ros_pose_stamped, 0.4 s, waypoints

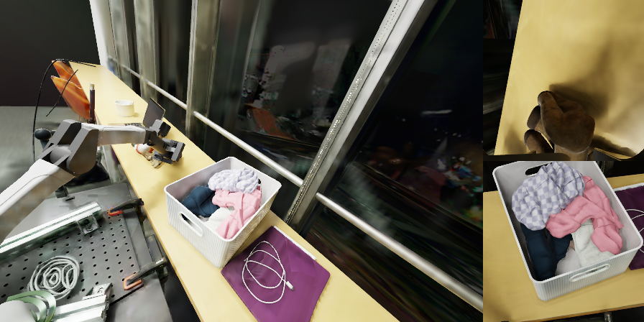R 513 444 70, 57 42 -70, -51 -48 -71, 68. Camera 300 -398 566, 59 65 -49, 80 -56 21
pose: {position: {x: 0.5125, y: 0.4439, z: 0.0699}, orientation: {x: -0.840, y: 0.382, z: -0.189, w: 0.336}}
gripper: {position: 0.0677}

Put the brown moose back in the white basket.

pose: {position: {x: 0.5135, y: 0.4453, z: 0.0367}, orientation: {x: -0.848, y: 0.385, z: -0.180, w: 0.316}}
gripper: {position: 0.0266}
